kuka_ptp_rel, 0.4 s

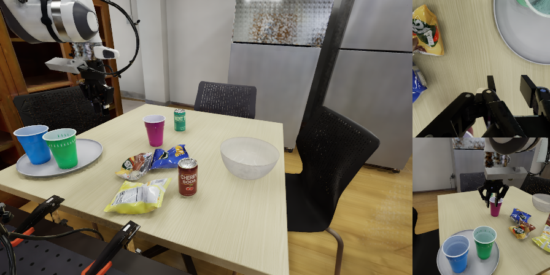R joints 18 21 5 -123 -7 145 34, 530 223 181, 3 -2 -100, 14 99 -2, 35. Camera -8 -325 420, 86 26 -43, 31 -95 4

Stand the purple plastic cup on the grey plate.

PTP_REL {A1 -3.08, A2 3.44, A3 -0.79, A4 6.21, A5 0.69, A6 -2.99, A7 -4.41}
GRIP(35.8)
